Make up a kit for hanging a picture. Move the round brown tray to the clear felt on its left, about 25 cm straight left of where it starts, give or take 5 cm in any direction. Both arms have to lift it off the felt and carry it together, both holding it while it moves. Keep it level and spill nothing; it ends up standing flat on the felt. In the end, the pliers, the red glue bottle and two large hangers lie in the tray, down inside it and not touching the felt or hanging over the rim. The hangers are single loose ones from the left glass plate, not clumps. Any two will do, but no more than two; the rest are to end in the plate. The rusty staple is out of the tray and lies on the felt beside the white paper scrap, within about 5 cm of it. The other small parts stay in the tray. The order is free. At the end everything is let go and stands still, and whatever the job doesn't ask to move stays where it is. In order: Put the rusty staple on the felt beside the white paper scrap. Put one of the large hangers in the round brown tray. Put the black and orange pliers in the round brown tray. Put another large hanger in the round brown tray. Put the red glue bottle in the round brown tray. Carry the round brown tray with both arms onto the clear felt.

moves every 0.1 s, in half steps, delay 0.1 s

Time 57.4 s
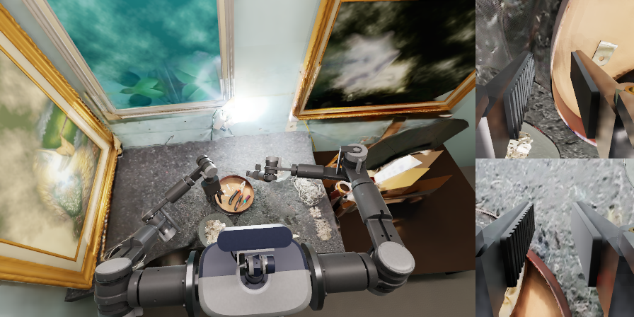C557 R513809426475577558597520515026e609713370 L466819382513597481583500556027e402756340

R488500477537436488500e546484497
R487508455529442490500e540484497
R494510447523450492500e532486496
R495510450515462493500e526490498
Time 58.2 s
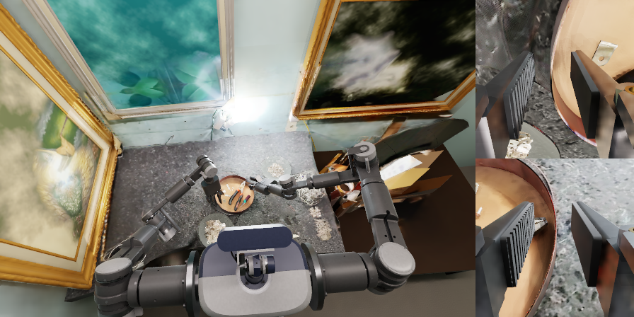C557 R509810414449564557575501567026e620709370 L466819382513597481583500556027e402756340

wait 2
R502506500
R502512500
R500514500
R500512500
R500512500
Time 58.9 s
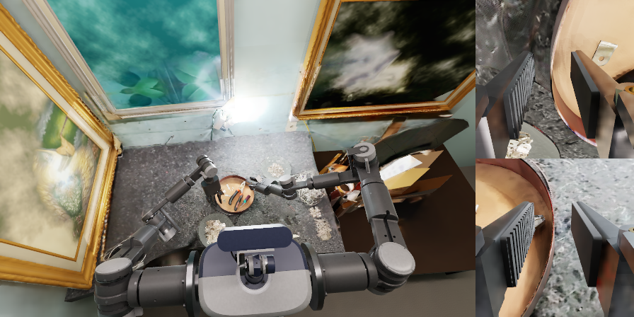C557 R509812415449564557575500567026e620710369 L466819382513597481583500556027e402756340

R500510498
R500510498
R500508500
R500508500
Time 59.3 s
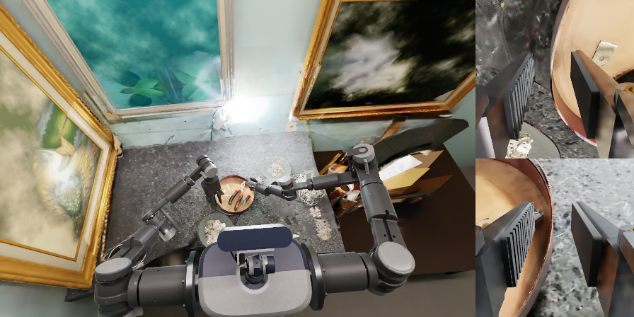C557 R509814415449564557574500567026e620712369 L466819382513597481583500556027e402756340

R500508500
R500506498
R500504498
R500504500
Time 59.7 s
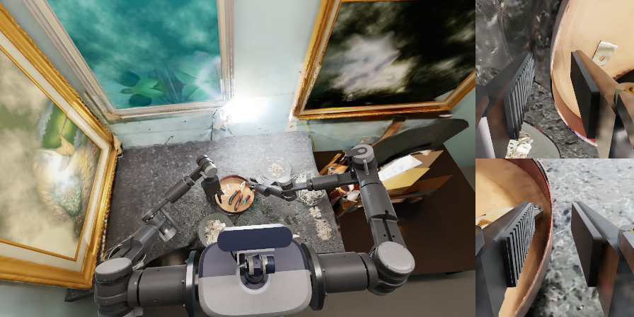C557 R509815415449564557574500567026e620713369 L466819382513597481583500556027e402756340

R500506500
R500506500
R500506500
R500504500
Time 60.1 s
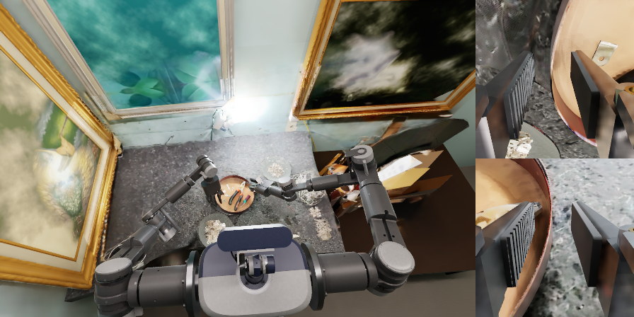C557 R509816415449564557575500567026e620714369 L466819382513597481583500556027e402756340

R498504498
R500506500
R500506500
R500506500
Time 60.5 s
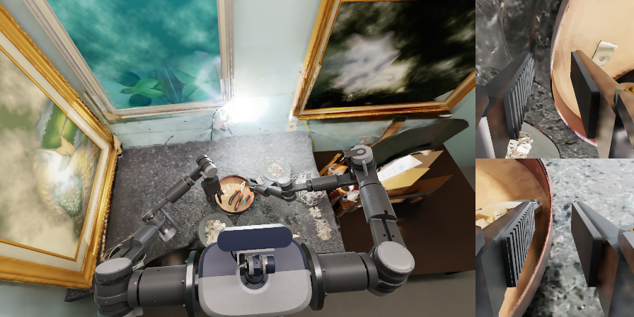C557 R509817415449564557575500567026e620714369 L466819382513597481583500556027e402756340

R500504498
hold
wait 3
R498500500500500500494 L500500500500500500494
R500500500500500500494 L500500500500500498494
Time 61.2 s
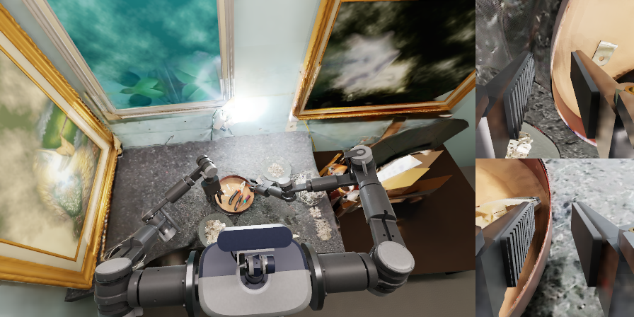C557 R509818415449564557574500567025e620715369 L466819382513597481583500556025e402756340

R500500500500500500488 L500500500500500500488
R500500500500500500488 L498500500500500500489
R500500500500502500490 L502500500500502498490
R500500500500500500493 L500500500500500500494
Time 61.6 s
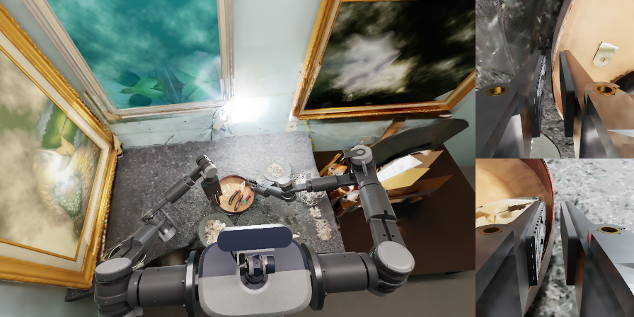C557 R509818414449564557575501567007e620715369 L466819382513597481583499555006e402756340

R500502500500500500495 L500500500500500500495
R502500502500500500495
R498500500500500500495
R502500502502500498495
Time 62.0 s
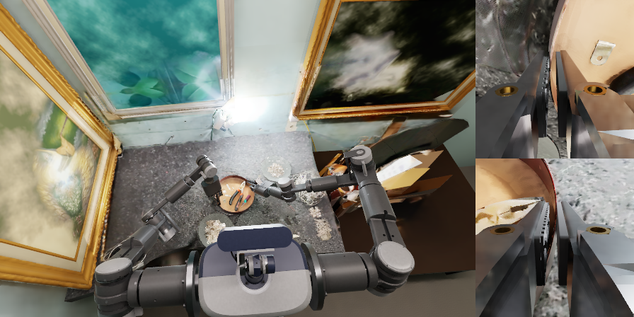C557 R509818414449564557575501566005e619715369 L466819382514597481584499555005e402756340

R498494498500500500504 L500494500500500500504
R500486500 L500488500
R500484502 L500486500
R500484502 L500484500
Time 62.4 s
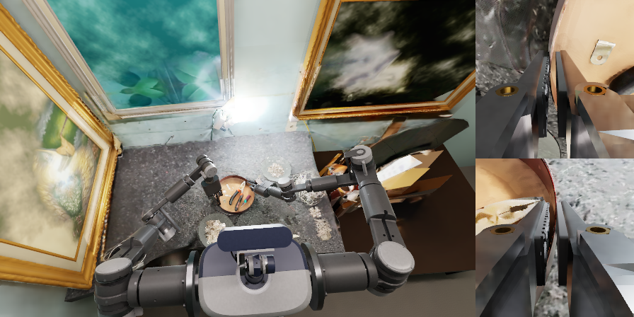C557 R509816414449564557575501566005e619714369 L466817382514597481584499555005e402756341

R502490502 L500490500
R502496502
hold
hold
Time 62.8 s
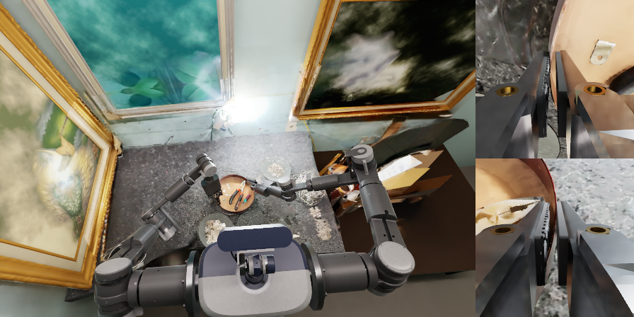C557 R509815414449564557575501566005e619713369 L467816381514597481584499555005e402755341

R492494503 L490494503
R481488507 L480488507
R476488506 L475488508
R473490508 L475492508
R472494506 L473496508
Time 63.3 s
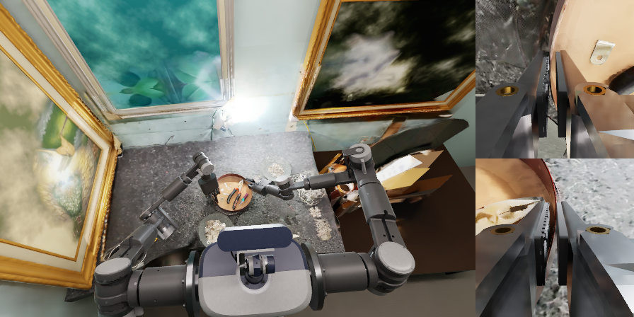C557 R505813415449564557575501566005e616712370 L462814383514597481584499555005e399755341

R472496506 L473498508
R472496506 L473498508
R472498506 L471500508
R472500504 L472500506
